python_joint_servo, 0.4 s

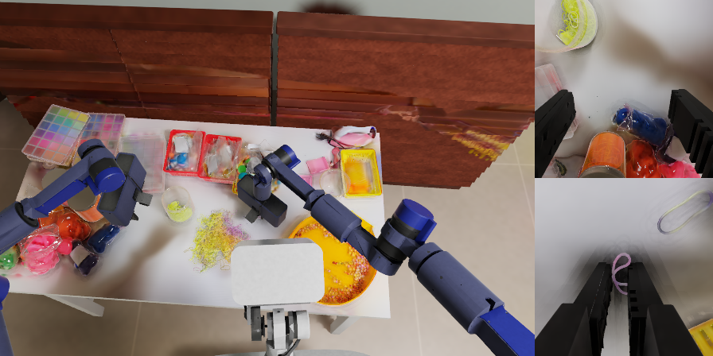R joints 19 113 28 -16 47 74 -99, 551 17 13, 3 3 -100, 68 73 4, 8. L joints -32 59 -17 -91 -80 98 46, 510 330 202, -1 -4 -100, -98 22 0, 50. Camera 79 13 1216, 44 -1 -90, -4 -100 0
right.servo_j([0.329, 1.971, 0.494, -0.283, 0.814, 1.286, -1.729])
right.gripper.move(0.008)
left.servo_j([-0.550, 1.027, -0.300, -1.582, -1.391, 1.712, 0.803])
left.gripper.move(0.050)

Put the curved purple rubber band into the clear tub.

right.servo_j([0.381, 1.826, 0.463, -0.545, 0.887, 1.488, -1.527])
right.gripper.move(0.000)
